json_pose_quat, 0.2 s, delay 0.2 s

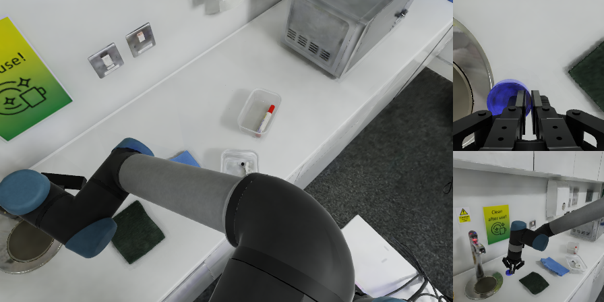R 619 403 88, 14 10 -98, -65 -74 -17, 5. Camera 229 211 832, 37 -29 -88, -63 -78 -1
{"arm": {"position": [0.619, 0.403, 0.088], "rotation": [0.073, -0.932, 0.351, -0.049], "gripper": 0.005}}

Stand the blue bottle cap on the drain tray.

{"arm": {"position": [0.633, 0.490, 0.047], "gripper": 0.000}}
